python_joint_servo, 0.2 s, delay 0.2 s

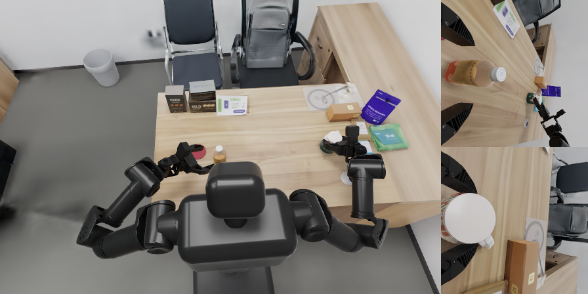R joints 15 -45 -34 -106 -30 52 32, 453 -552 58, 77 11 -63, 13 -99 0, 84. L joints 4 58 -3 -146 51 45 -19, 355 69 158, 39 -81 -44, -90 -43 0, 94. Camera -164 41 1175, 48 -2 -87, -7 -100 -2
right.servo_j([0.255, -0.780, -0.586, -1.846, -0.523, 0.903, 0.564])
right.gripper.move(0.084)
left.servo_j([0.065, 1.013, -0.060, -2.553, 0.895, 0.779, -0.339])
left.gripper.move(0.094)

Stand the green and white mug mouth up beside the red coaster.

right.servo_j([0.251, -0.794, -0.612, -1.873, -0.538, 0.947, 0.567])
right.gripper.move(0.060)
